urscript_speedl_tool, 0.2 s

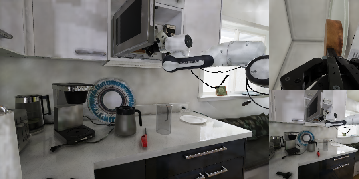R 67 -221 972, -63 -5 77, -3 100 4, 0. Camera 376, 0 8 100, 100 -1 0

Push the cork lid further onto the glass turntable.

speedl(in_tool([0.001, 0.009, 0.042, 0.00, 0.00, 0.00]), a=5)
rq_move(254)
